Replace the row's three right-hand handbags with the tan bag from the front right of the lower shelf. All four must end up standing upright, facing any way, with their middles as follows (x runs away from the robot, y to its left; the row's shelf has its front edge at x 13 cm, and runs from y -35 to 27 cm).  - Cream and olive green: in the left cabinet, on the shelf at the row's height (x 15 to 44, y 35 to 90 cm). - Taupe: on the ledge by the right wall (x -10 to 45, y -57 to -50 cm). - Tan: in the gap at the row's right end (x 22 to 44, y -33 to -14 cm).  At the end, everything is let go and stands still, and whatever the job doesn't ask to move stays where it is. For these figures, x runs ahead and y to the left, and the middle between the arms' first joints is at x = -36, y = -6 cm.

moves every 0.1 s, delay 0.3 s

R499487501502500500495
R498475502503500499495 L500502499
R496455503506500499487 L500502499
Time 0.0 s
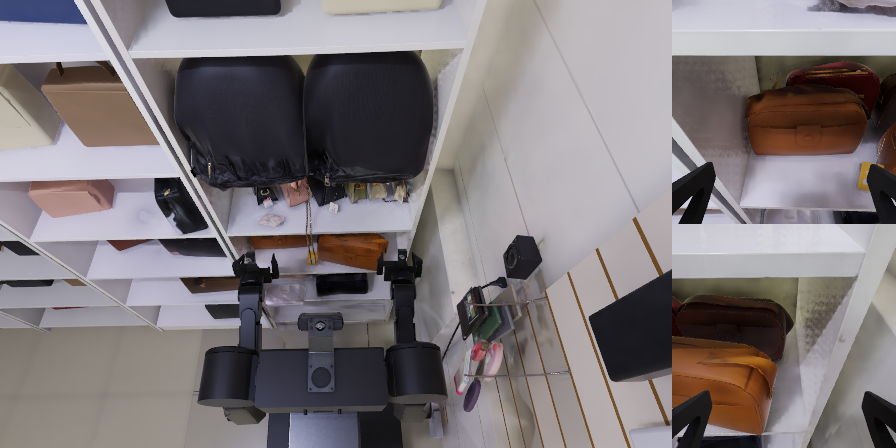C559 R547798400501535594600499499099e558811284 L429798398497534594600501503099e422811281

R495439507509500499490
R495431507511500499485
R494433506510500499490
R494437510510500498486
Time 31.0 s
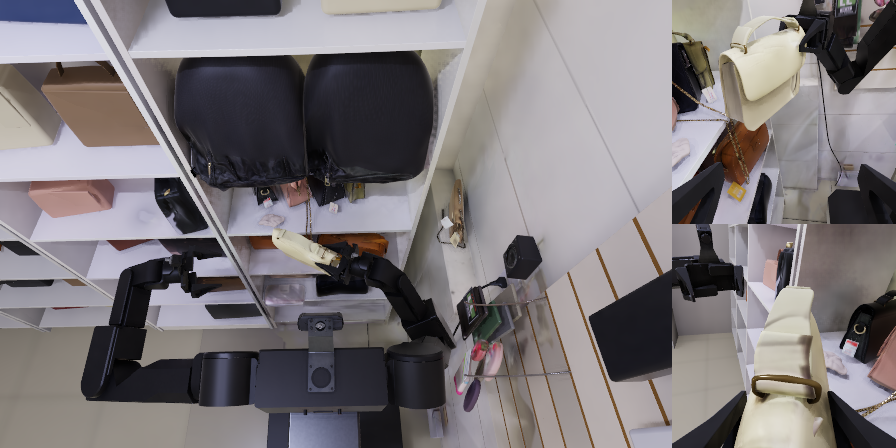C559 R482744371406509532531487594052e576794329 L416748362598514514513509401087e353748289

R475507503496489499490
R479508503496491499490
R481506501496491500490
R480504501496492500490
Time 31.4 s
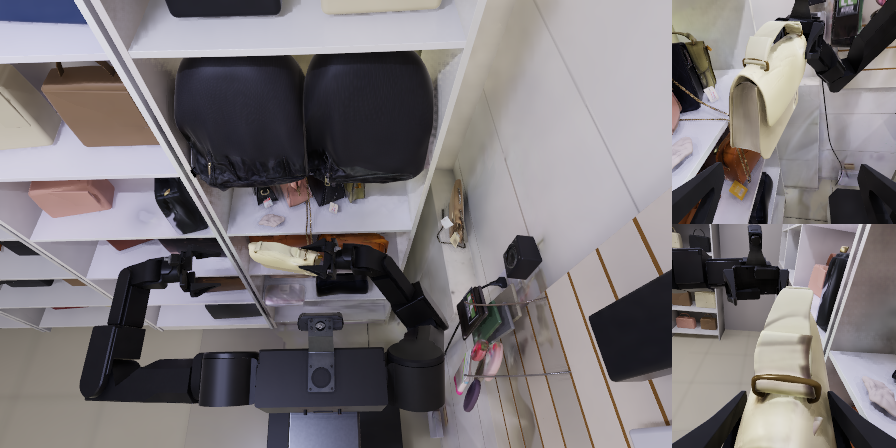C559 R470744370401511508507487599052e571789340 L415748363598514514513509401087e353747289

R483505500496492500490
R485505501497494500490
R490505503497497500490
R490504501497497500490
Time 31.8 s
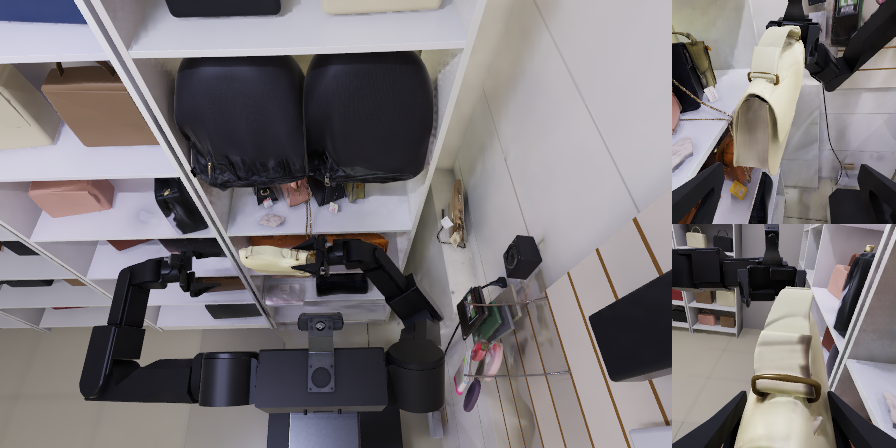C559 R465745369401512497495488599052e567786345 L415748363598514514513509401087e353747289

R488505499497495500490
R486503499497494501490
R487503500496495500490
R491504501496497500490
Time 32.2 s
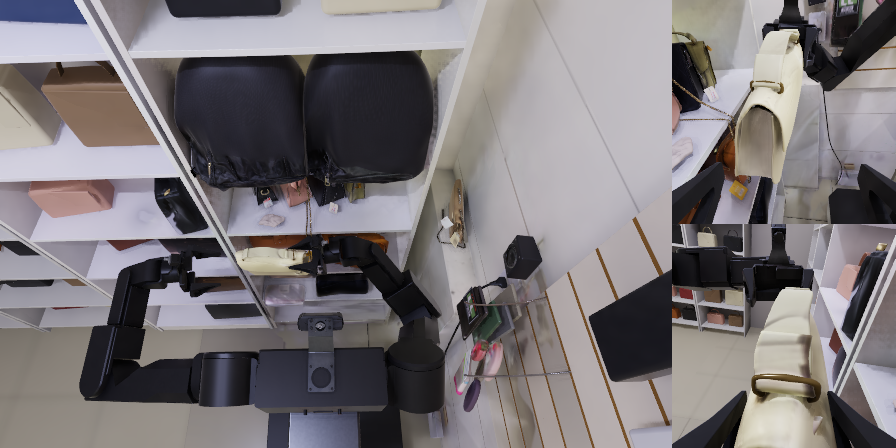C559 R463745369401513492491488599052e566785348 L415747363598514514513509401087e353747289

R493504500
R494504500
R494504499
R494504500
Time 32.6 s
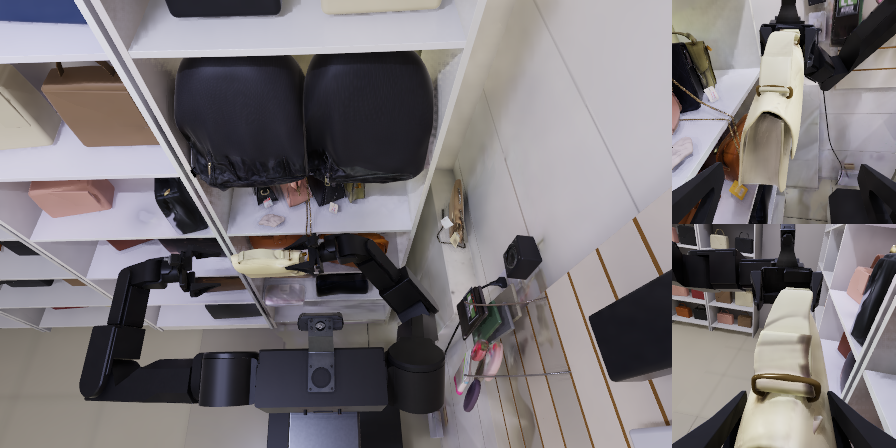C559 R460745369402512487486488598051e564784350 L415747363598514514513509401087e353747289

R494504500
R496504499
R499503499
R499502499
hold
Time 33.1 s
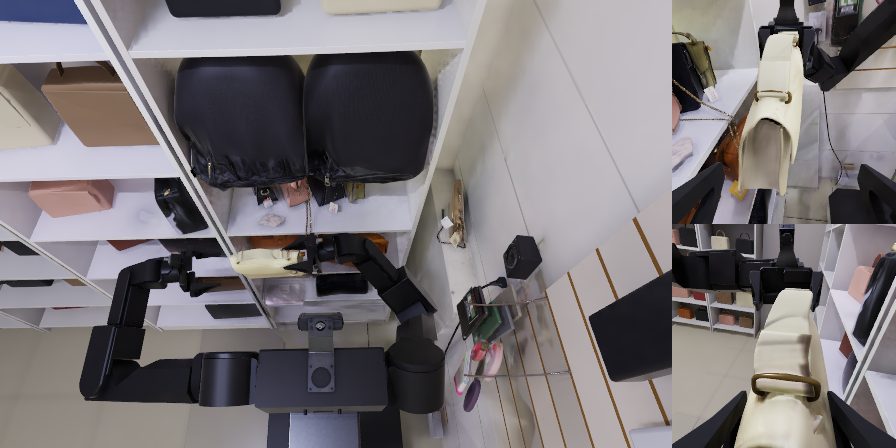C559 R459745369402512487485490598051e563784350 L415747363598514514513509401087e353747290

L507503506500503498500
L514506511501506495500
L521506514501506493500
L526509514500505493500
L526506508500504496500
L525501506500502497500
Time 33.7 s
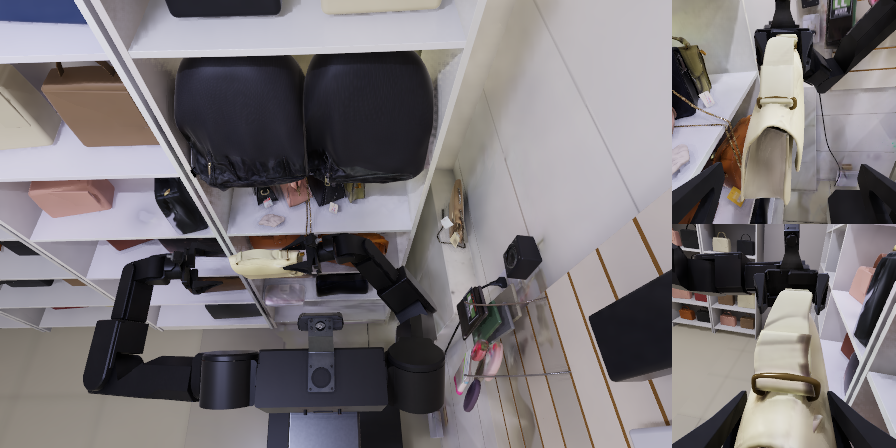C559 R459746369402512486485490598051e562784350 L418748365599512510508510401087e353748294

L527501501
L531500497502503499500
L530500496502503498500
L527499496501503498500
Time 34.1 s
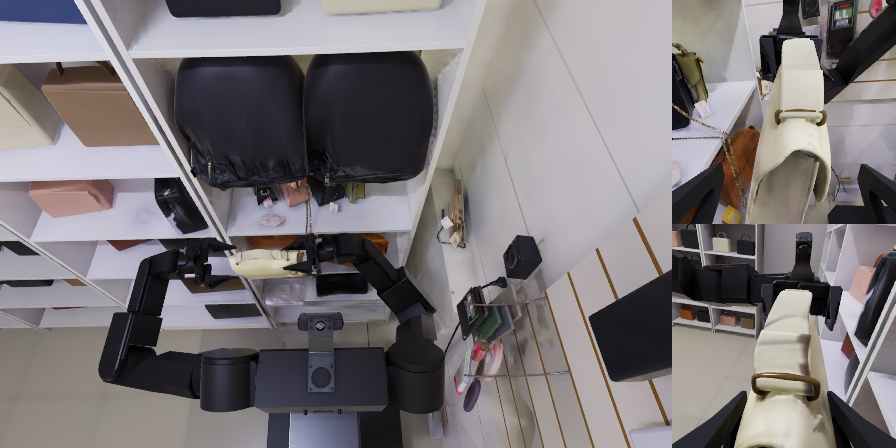C559 R459746369402512486485490598051e562784350 L426749369599507508507508401087e356755300

L519499497
L511499496502502499500
L507500498
L507500498
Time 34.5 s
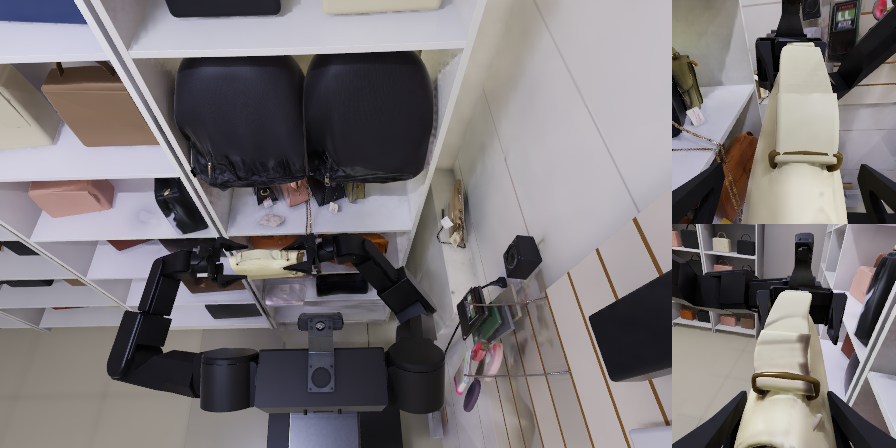C559 R459746369402512486485490598051e562784350 L434750369600506507507508401087e358758302

L506499498501501499460
L506499498501501499460
L504499499501501499460
L503500499501501499460
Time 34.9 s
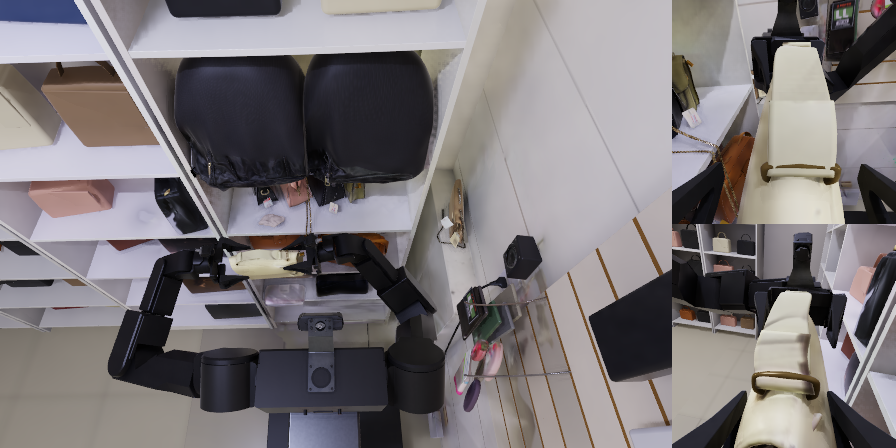C559 R459746369402512486485490598051e562784350 L435750369600507506506508401080e359759303

L503500500501501499460
L503500500500501500460
L502500500500500500460
hold
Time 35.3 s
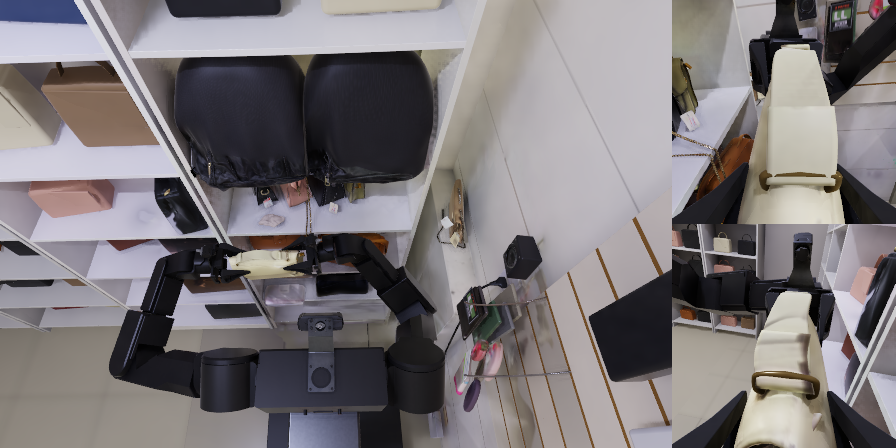C559 R459746369402512486485490598051e562784350 L435750369600506506505509401053e359759303

L502500499
R500500500500500500534 L502500499
R500500500500500500534 L502500500
R500501500501500499529 L502499499
R501502501501500499509 L500497499
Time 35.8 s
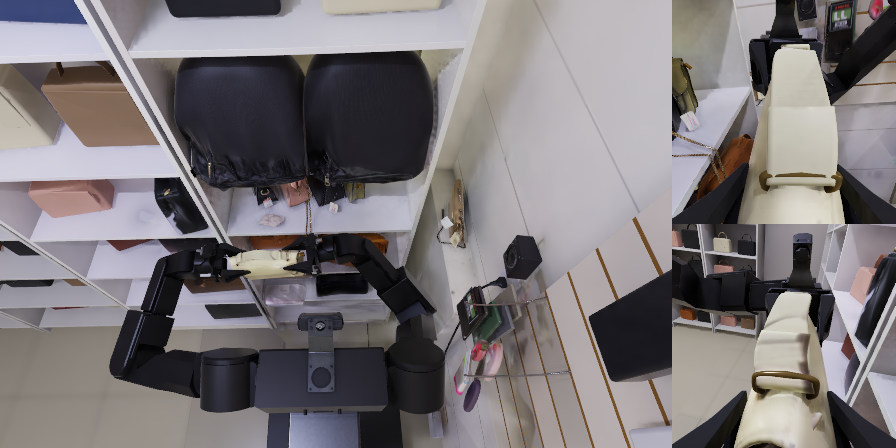C559 R459745369402511486485490598053e562784350 L436750369600506506505509401053e359759303

R502502501 L500497499
R501502502
R501502502
R501502502
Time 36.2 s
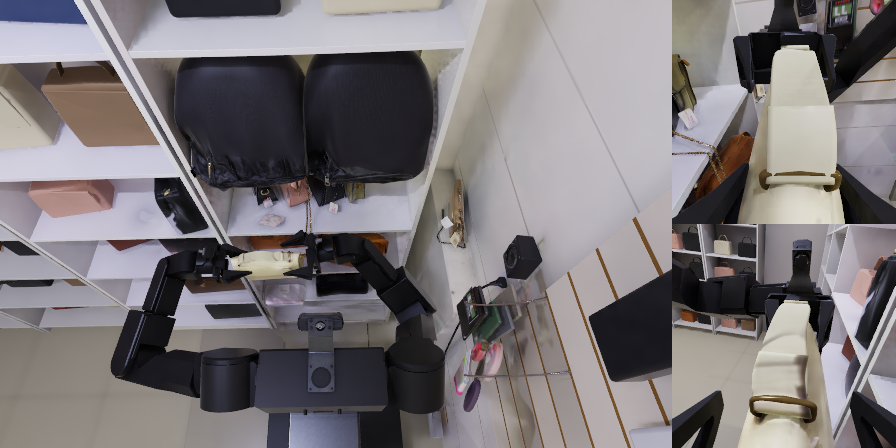C559 R459745369402511486485490598084e562784350 L436751369600507506505509401053e359760303

R501501501
R512501503 L487498500
R523501504500501500500 L475496499500500502490
R532502510499508500500 L462498504499496504490
R534500512499513500500 L455498506499493505490
R523500502500509501500 L466498506499494503490
R518499501500509501500 L466498504499490502490
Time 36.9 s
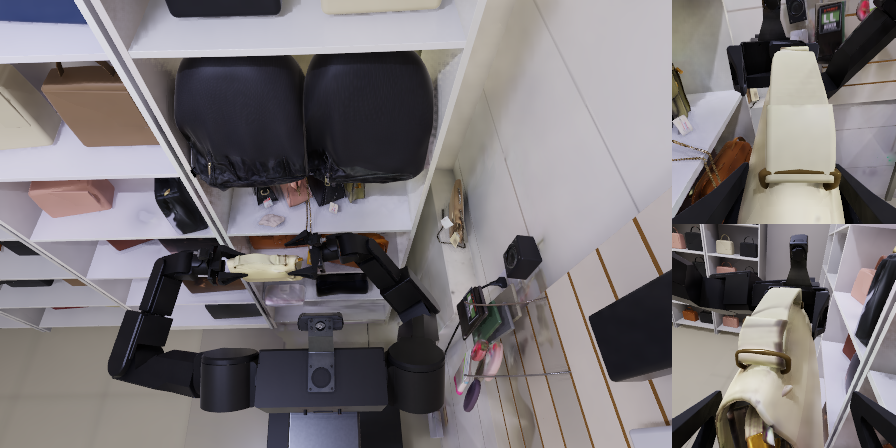C559 R463745370401511487486491599084e566784349 L432749366600506502502510401053e358758302

R518499505500513501500 L462496501500486502490
R518500503501512501500 L462498500500487504490
R519501502500512501500 L463495500500486503490
R520499505500515501500 L461493499501482501490
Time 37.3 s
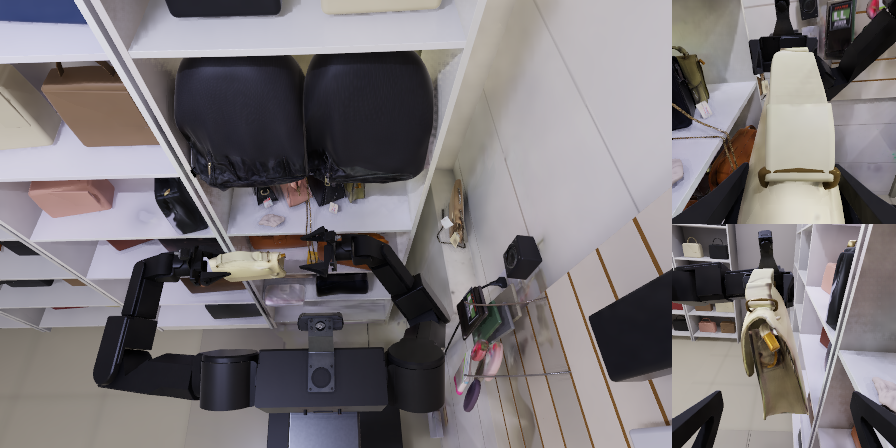C559 R472746375401510503502494600084e573786342 L420748366599507511510509401053e355752295

R517499502500511500500 L469498498500486502490
R516499501500511500500 L471495497501488502490
R519499506500515501500 L466491497501485502490
R516500501500511501500 L471494497501487501490
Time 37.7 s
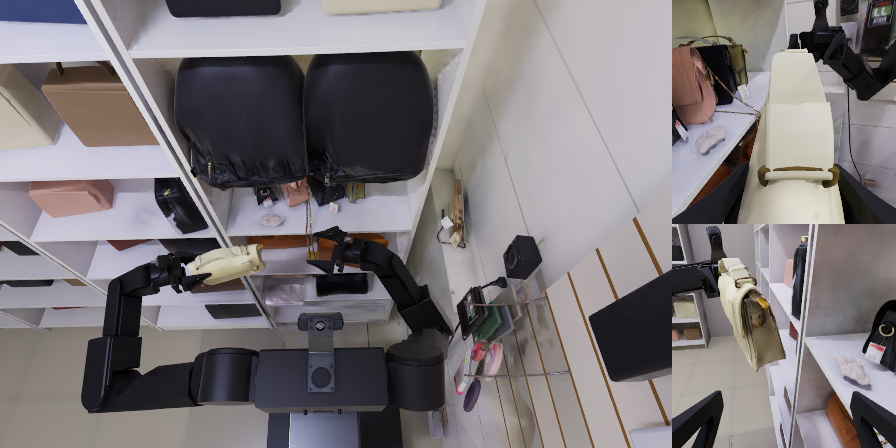C559 R479746379403509522521496598084e575791335 L406748365595508531531508405053e354750282

R516500501500510500500 L474495496501488500490
R521498506500514500500 L468495498501485500490
R518499503500512501500 L471496497501488500490
R517500503500511500500 L470496499501488499490
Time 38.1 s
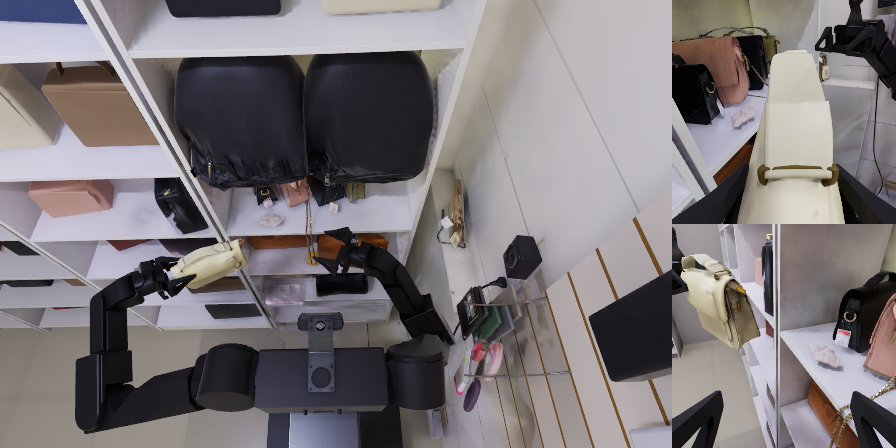C559 R484747382408509538538498592084e576794329 L395746364587510548547508412053e355750272

R521499508501513500500 L462496501501485499490
R520497507501511501500 L464498501501486499490
R519499506500510500500 L464500503500485499490
R521499509501511499500 L461500504500484500490
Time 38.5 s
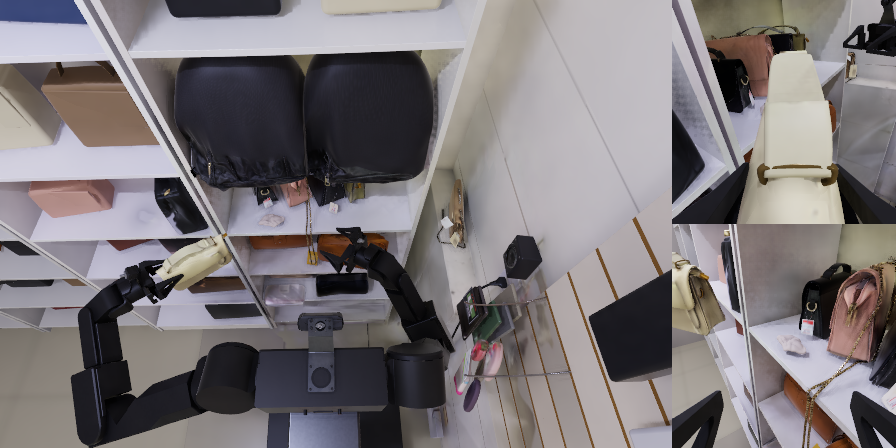C559 R492748386417511555555499583084e577796325 L385744363578510561561509421053e357752265

R520499508501510500500 L461499502501486500490
R521501508500510499495 L460501503500486500490e503503495
R523501510500510499494 L458501505499485500490
R522499510501509499500 L459500504500486500490
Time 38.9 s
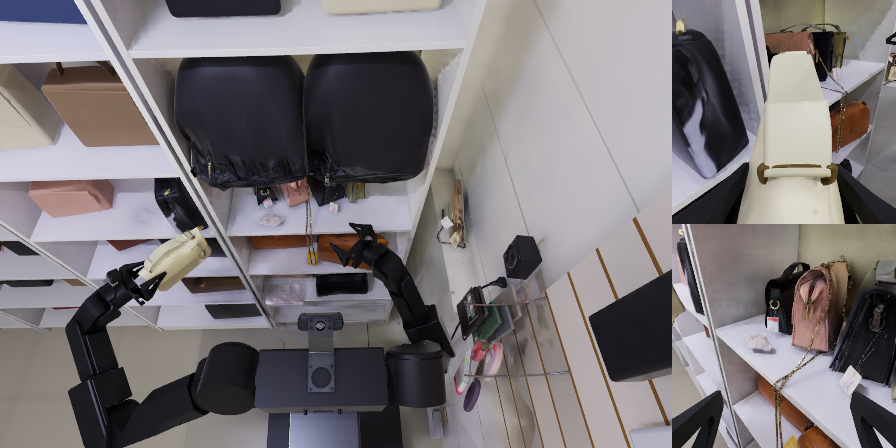C559 R500748392427511567568499574084e577797322 L372744364566509575574509434053e359755261

R525502512501510498500 L459500504500485499490
R527504515500511498500 L457498505501484499490
R522504511499509499500 L467497503502489500490
R524505514499509499495 L467496504502489500490
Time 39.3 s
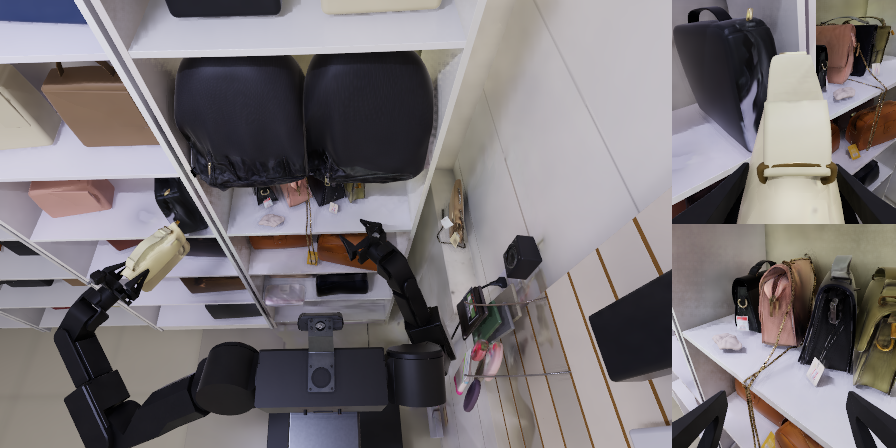C559 R507748396436511576577498564078e577798320 L359744365551510585585509448053e360757260

R529505519500512498495 L462496505501487500490
R531506526499513497495 L458495505502485499490
R526504529499512498500 L457496505502485499490
R515500534500509498500 L462496510502486499490
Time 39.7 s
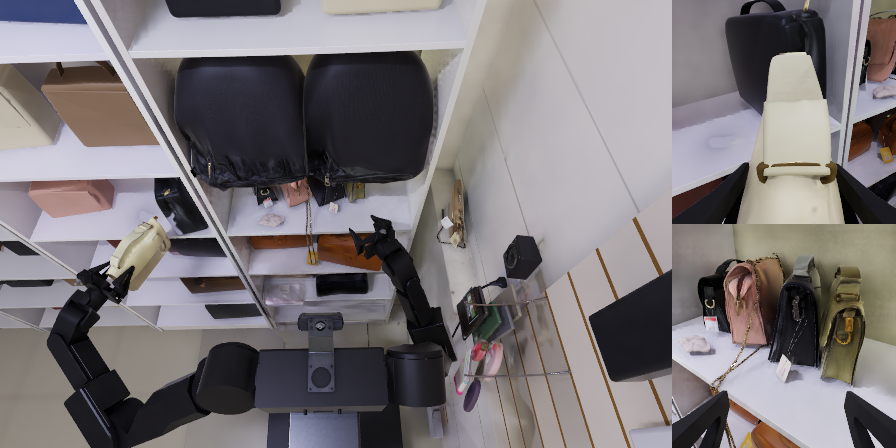C559 R516748402447512584584497554075e578797320 L346745367537511592592509462053e361759260

R504494537501506500500 L463497516501486499490
R494494537500503500500 L472497524501489500490
R484497535 L480498530500491500490
R484497531 L488494534500494501490
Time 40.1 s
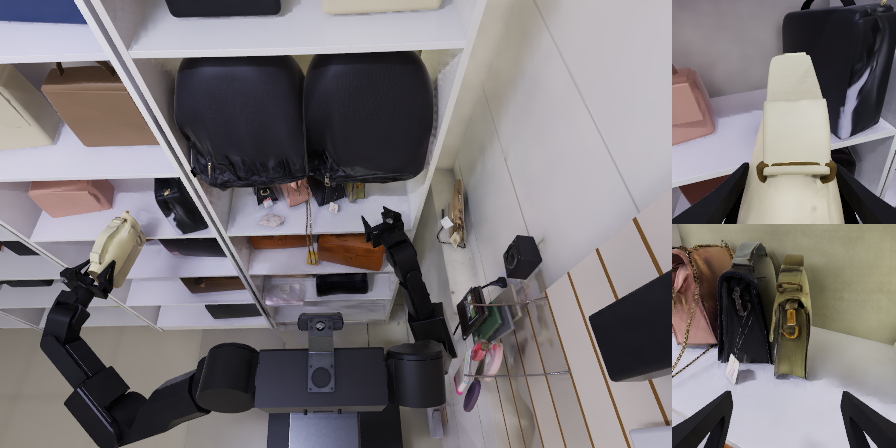C559 R525750413461514591591494540071e578796323 L331745370517509598598509482053e361761264

R487497527 L493490536500496503490
R492499515 L493488536500496503490
R495500506 L494490536500497503490
R497500501e494502501 L495492536500497502490
